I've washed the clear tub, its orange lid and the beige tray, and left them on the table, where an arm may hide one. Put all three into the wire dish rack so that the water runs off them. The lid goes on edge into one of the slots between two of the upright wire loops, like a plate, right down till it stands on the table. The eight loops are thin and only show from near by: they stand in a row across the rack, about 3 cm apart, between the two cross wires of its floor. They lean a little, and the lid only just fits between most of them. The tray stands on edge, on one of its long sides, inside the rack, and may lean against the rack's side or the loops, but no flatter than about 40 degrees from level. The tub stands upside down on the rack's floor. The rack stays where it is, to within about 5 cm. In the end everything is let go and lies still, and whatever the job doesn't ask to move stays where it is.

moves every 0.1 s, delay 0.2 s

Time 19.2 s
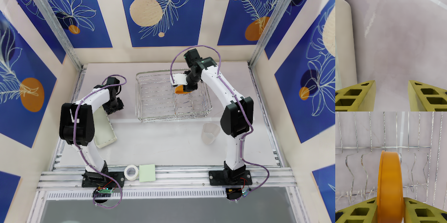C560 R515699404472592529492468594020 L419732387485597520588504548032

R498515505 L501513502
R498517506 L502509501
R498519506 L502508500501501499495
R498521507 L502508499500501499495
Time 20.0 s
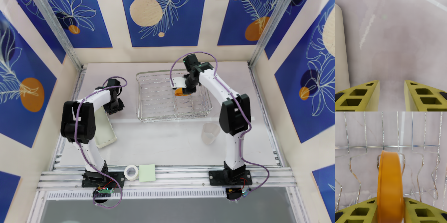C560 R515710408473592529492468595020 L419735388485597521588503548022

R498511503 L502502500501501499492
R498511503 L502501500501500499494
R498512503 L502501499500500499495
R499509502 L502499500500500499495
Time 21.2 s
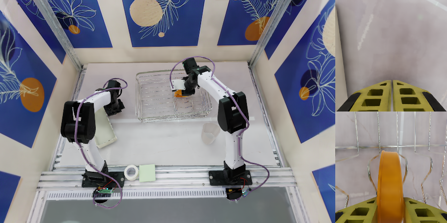C560 R515717410473592530493467594020 L419737387486597521588502547000

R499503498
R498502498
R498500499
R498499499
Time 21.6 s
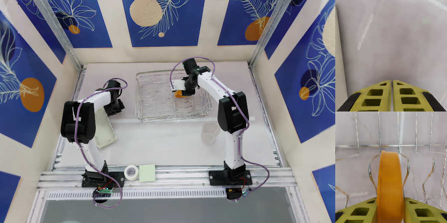C560 R515717410473592529492467594020 L419737387486597521588502547000

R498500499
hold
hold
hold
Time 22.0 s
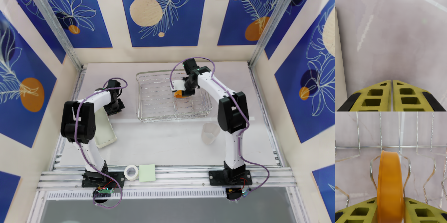C560 R515717410472592529491468594020 L419737388486597522588502547000

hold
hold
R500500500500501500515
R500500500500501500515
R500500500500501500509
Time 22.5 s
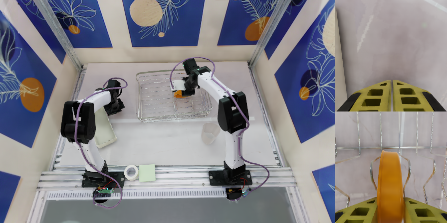C560 R514717410472591529491468594023 L419736388486597522588502547000

hold
hold
hold
R500496498 L501493497500500500532
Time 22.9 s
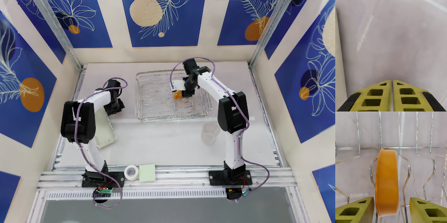C560 R514717410472591529491468594034 L419736388486597522588502547000

R501493497 L502485495500500500532
R501483494 L504470491500500500519
R501473491 L506456488
R504460484 L501453480
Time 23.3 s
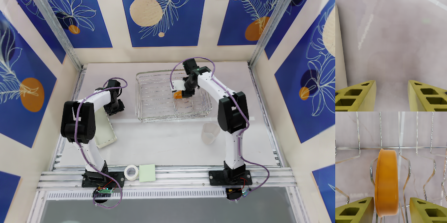C560 R514718410472591529491468594034 L419736387486597520588503547032

R507446480499503500500 L495457471503499499500
R519441466496511499500 L488474460
R531439452493518497500 L483490450
R543451437488524495500 L481508453496500500500
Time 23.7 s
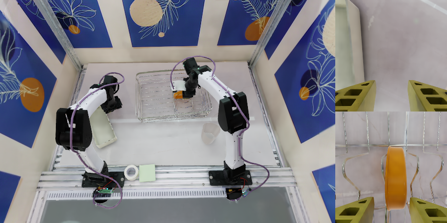C560 R516715407473593525492472596034 L419723384487596524588501547032

R553469427484527492500 L485515465497501500500
R559489422480529490500 L493520483
R562498423478530488500 L497523495
R563498427480529488500 L498521505504501499500
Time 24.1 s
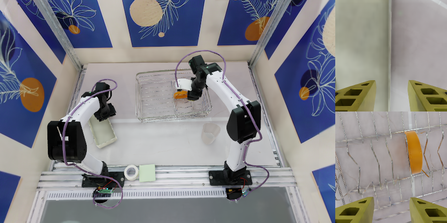C560 R524703392478595521510480598034 L413724371486597519587503549032

R561496428482528489500 L498521509504501499500
R557493433485524490500 L498524508503501499500
R552491439487521491500 L499525507503501500500
R542490451490516492500 L499521505503501500500
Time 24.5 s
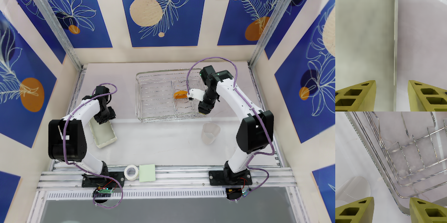C560 R541706373489599506535498594034 L411729371486597519588503548032

R533491459491512493500 L499517505503501500500
R523491470493507494500 L500512504503500499500
R516491477495504494500 L500509503
R512490481497502495500 L500508500502500499495
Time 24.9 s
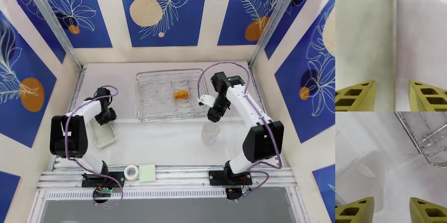C560 R551705362493600499550505587034 L411734372486597519588503548032

R511491482497502495500 L501508499502500500495
R510491482497501495500 L501508499502500500490
R510490482497501495500 L501508498501500500490
R509491484497501496500 L501505499501500500490
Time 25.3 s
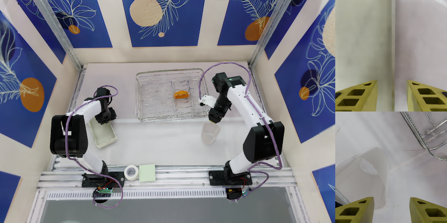C560 R552705361493600497551506586034 L411734373486597520588503548026

R507495488497501497500 L501502501501500500490
R504498493 L501501501501500500492
R502500497 L501501500501500500494
L501500499500500500495
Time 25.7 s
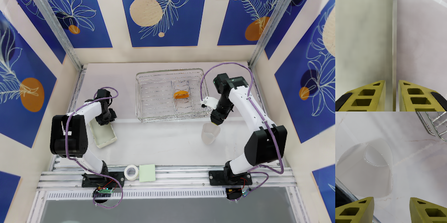C560 R554703357496600496552505585034 L411736372486597521588502548010

hold
hold
R499500502
R499500502
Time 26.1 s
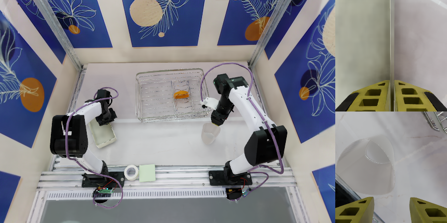C560 R554703356497600495553506585034 L411736373486597522588502548003

L499500499499500500505
hold
R499500502
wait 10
R499506502501498500500
R498513503501497500500
R497524504501494500500
R496535503500492500500
R496535503500493500500
R496531505501494500500
R496527505502495501500
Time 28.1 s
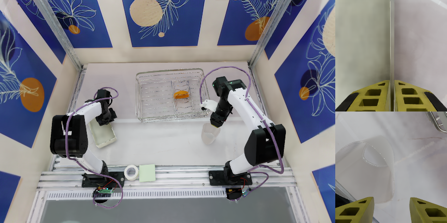C560 R554709356498600494552507585034 L411736373486597522588502548003

R496526504502495501500
R496523502501495500500
R496519502501495500500
R497514502501495500500 L500492499
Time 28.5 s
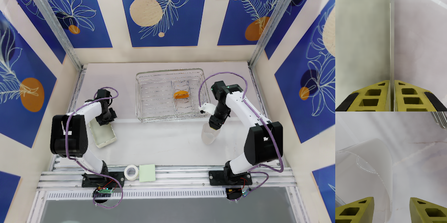C560 R554716357497600494551506586034 L411736373486597521588502548003

R497511500500495500500 L500485499
R497509499500495500495 L504469500501501498500
R497508498499496500495 L507455503504501496500
R498508497499496500490 L520440508508503487500
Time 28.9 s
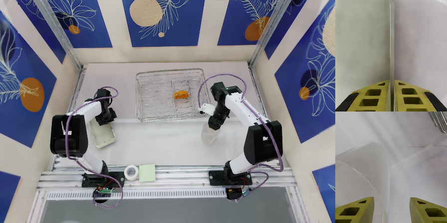C560 R554718358497600496550505586033 L411735372487597519588503547003

R498508497499496500490 L532430510511505480500
R498507497499496500490 L545427510512507472500
R498504499499497500490 L552428508512509467500
R499502500500498500491 L559430508512510464500
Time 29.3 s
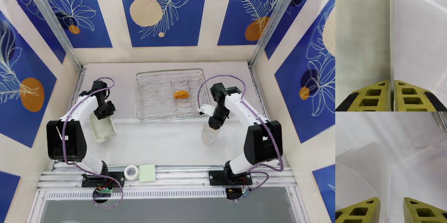C560 R554719357497600495549505587020 L416719375499597524589490544003

R500501500500499500493 L562430509512510463500
R500500500500500500495 L566429513512510463500
R500499500500500500495 L569428516513509463500
L574431519512508464500
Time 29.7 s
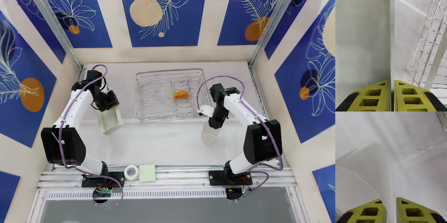C560 R553720357497600495547506588006 L431701379530590531585460534003

L577436522511508465500
R500492500 L578441530511507467500
R500484500500501500505 L578442537512506468500
R499469500501501501500 L579444540513505470500
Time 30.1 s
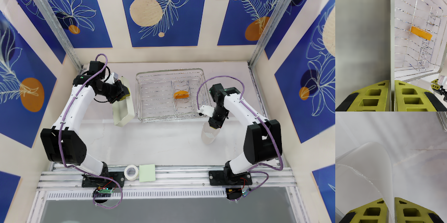C560 R553720357497600495547506588004 L451685383558575533571434524003

R499455499 L580444542514504472500
R493446495506500509500 L582448541514503474500
R487444487510499516500 L582450541514503475500
R478444479515498527500 L583457539513502478500
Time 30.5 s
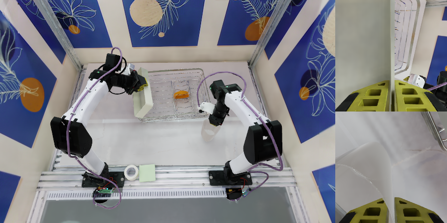C560 R553714360497600498547503588004 L474678392574560532557420519003

R469442477520497536500 L583460539513501479500
R465445479523496541500 L580465535513500482500
R462451481524495543500 L577469533513499484500
R462453489526494545500 L569473529512498486500
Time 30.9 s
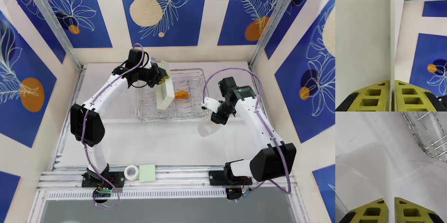C560 R548698355476596515545498589004 L499676402582548530546412515003

R463451495529493547500 L564476526512497487500
R468449499531493547500 L558480520511496489500
R471447501533492546500 L555481517511496489500
R476447502533492544500 L554482515510496489500
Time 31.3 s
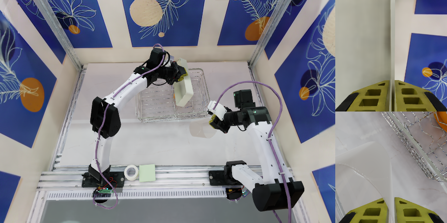C560 R541690349443575533546496589004 L521679407585544529542410512003

R480448503533491542500 L554482515510497489500
R485450503529491536500 L546480514510497490500
R489452503527491531500 L537479512509497490500
R492453502524492525500 L521477509507496491500
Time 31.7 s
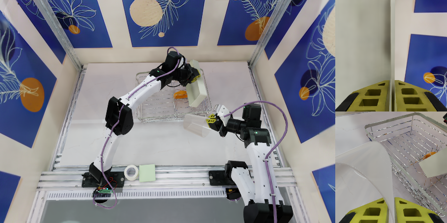C560 R537686349421539548549493587004 L537684410586542530541409510003

R495458501522492520500 L511475508506496492500
R495459501521493516500 L506474507506497492500
R494461501520494514500 L506474507506498492500
R492464502518495512500 L506475506506498492500
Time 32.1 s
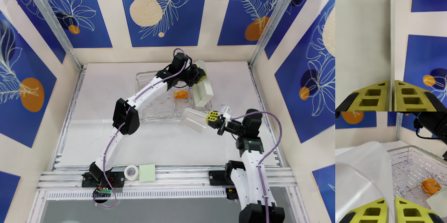C560 R535681352414511550549492587004 L543685410586540531539408509003

R491467504517496510500 L506475506506498492500
R491469502516497508500 L505477506506498493500
R494470501515499506500 L505478505507499493500
R498474500512501505500 L506479504507500494500
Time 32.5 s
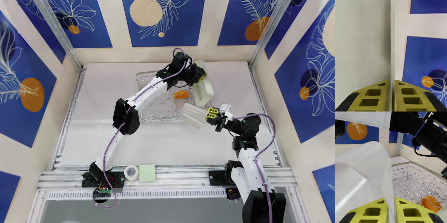C560 R533678355411497546546490588004 L543684411586539532538408510003

R500476499511502504500 L505483502506500495500
R502482499508502503500 L504487501504500496500
R502485500506502502500 L503493500503500498500
R502487500505502502500 L501497500
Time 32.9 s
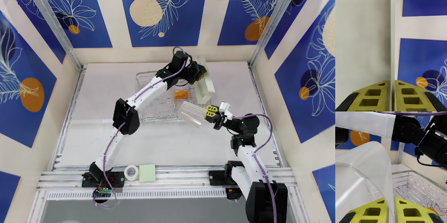C560 R531675355411492544545486588004 L544680412587534535534406506003

R502488500505502502500
R502489500504502502500
R502492500503502501500 L499501500
R501495500 L499502500
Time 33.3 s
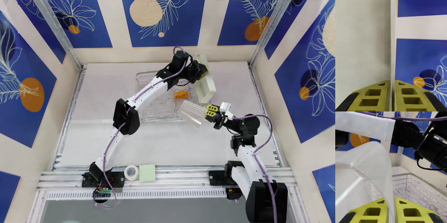C560 R531673355411489544546484588004 L545678412588532535533406504003

R501497500
R501498500
L499502500
hold
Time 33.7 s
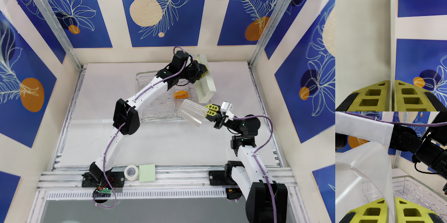C560 R532672355412488545547483587004 L545678412588532535533406504003

L499502500
hold
L499507499
L499513498
L500525497
L500528495501499500500
L500522495503499499500
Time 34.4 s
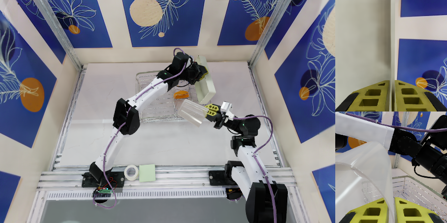C560 R532672355412488545547482587004 L545684412587534535534406506003

L502511496506499496500
L503498498508500494500
L504495500508500493500
L503494500507500494500
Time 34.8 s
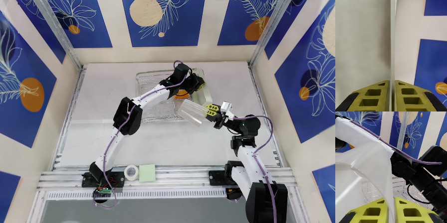C560 R532672355412488545547482587004 L545702411585540534539408511003

L503498500506500495500
L504502499504500497500
L504505499503501498500
L504507498
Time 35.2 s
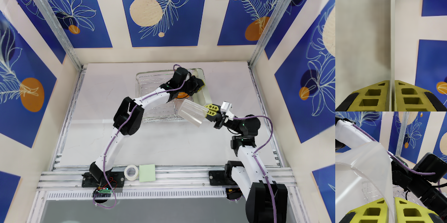C560 R532672355412488545547482587004 L545705412586535536535407506003

L503511498
L502514498
L502515497
L502515497
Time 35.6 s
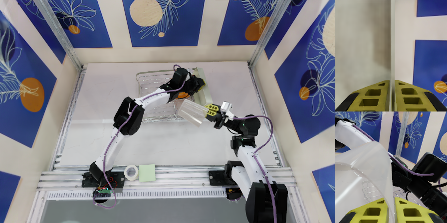C560 R532672355412488545547483587004 L546703412587532537533406504003

L502516497
L502516497
L502516497
L501515497
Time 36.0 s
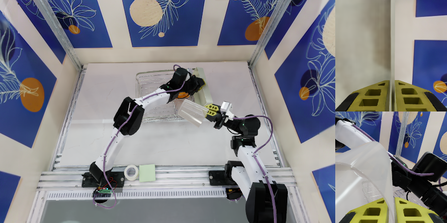C560 R532672355412488545547483587004 L546703412587531537532405503003

L501512498
L500507499
L500503500
L500502500
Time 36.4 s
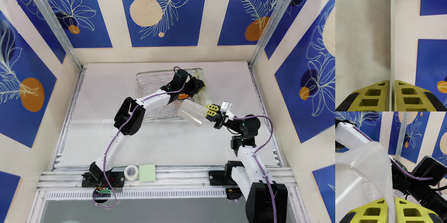C560 R532672355412488545547483587004 L546706411587533537534406504003

L500502500
L500502500
L500502500
L500502500
L500502500
L500502500
L500502500
L500502500
L500502500500500500530
L500502500500500500530
L500501499499500500517
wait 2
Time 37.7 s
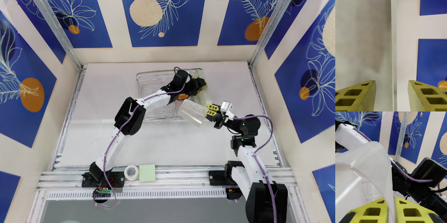C560 R532671355412488545547483587004 L546707412587532537534406503032

hold
L495498498
L491497496
L483491494
L478477492
L472466489
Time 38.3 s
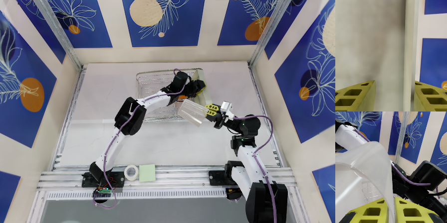C560 R532671355412488545547483587004 L546710411587533536534406504032

L471454490
L467440486500502498500
L463429481500505496500
L454428467499512494540
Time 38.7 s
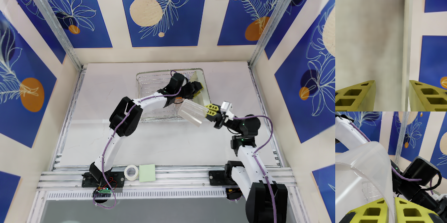C560 R532671355412488545547483587004 L540707406587535536535407505032

L447432456499517492540
L440444449497520492540
L438451445496521492522
L442454440497521492512
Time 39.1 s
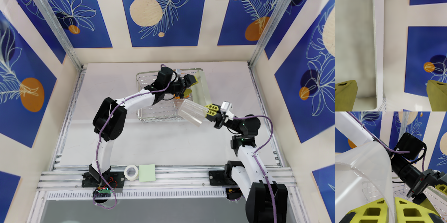C560 R532671355412488545547483587004 L527691398591530528531405503076

L445455434497522492500
L455457428497521492500
L462460426497520492500
L473467429497518494500
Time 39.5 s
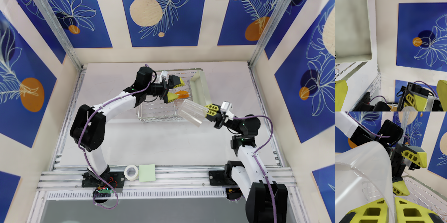C560 R532671355412488545547483587004 L509680383596524513524403502093

L481473433496516495500
L487479446496513496500
L490484455496510498500
L494488468495507499500
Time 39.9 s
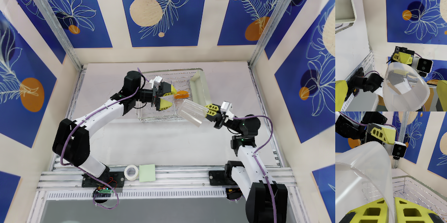C560 R532671355412488545547483587004 L502672365598517498517402499093

L494490478495505499500
L494492484495504500500
L494492487495503500500
L494491488496503500500
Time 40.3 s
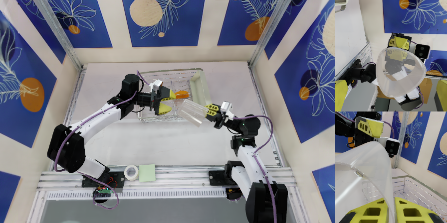C560 R532671355412488545547483587004 L502670359599516493516401498093

L494491488496502500500
L495492489496502500500
L496494493
L498499497
